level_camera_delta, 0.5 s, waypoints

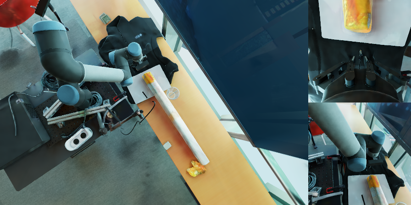R -114 1241 400, 1 100 1, -85 1 -53, 30. Camera 1302, 0 100 9, 100 0 0

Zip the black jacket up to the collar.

R498520499500500501499
